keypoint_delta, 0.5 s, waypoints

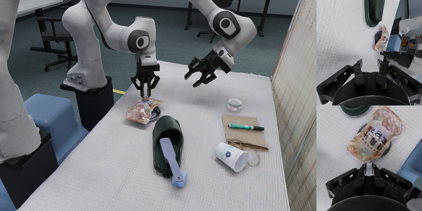R -51 556 956, 0 99 -11, -97 -3 -23, 18. L 156 488 959, -68 73 -6, -73 -68 -6, 50. Camera 607, 1 55 84, 100 -1 0

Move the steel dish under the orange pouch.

R496516505484500495517501503 L502501501496496499502502500
